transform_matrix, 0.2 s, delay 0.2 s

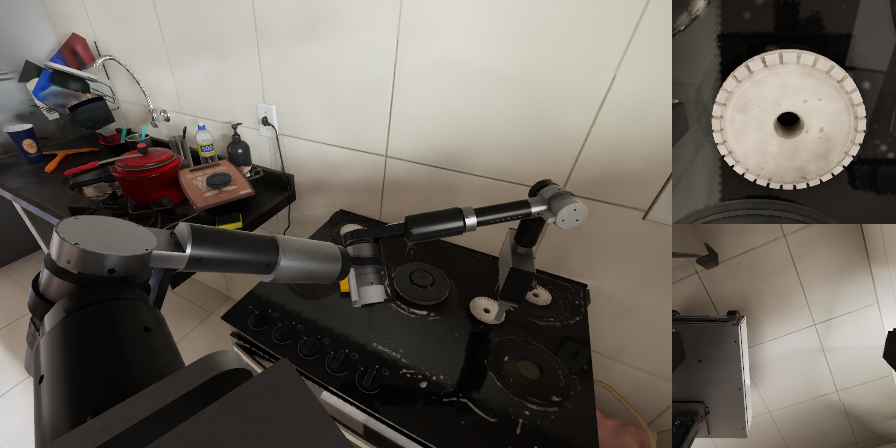R 463 -415 104, 4 1 -100, 1 -100 -1, 82. L 741 222 48, 0 0 -100, -88 -47 0, 82. Base. Head 51 34. Camera 112 57 623, 52 64 -56, 78 -63 1
right matrix: 0.999 0.009 0.040 0.463 0.009 -1.000 0.012 -0.415 0.040 -0.011 -0.999 0.104; gripper: 0.082
left matrix: 0.473 -0.881 -0.003 0.741 -0.881 -0.473 0.000 0.222 -0.001 0.003 -1.000 0.048; gripper: 0.082
base: 0.000 0.000 0.000
head: 0.890 0.594

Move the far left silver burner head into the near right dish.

right matrix: 0.999 0.009 0.040 0.463 0.008 -1.000 0.010 -0.415 0.040 -0.010 -0.999 0.104
left matrix: 0.475 -0.880 -0.001 0.744 -0.880 -0.475 -0.004 0.220 0.003 0.002 -1.000 0.035
head: 0.888 0.592
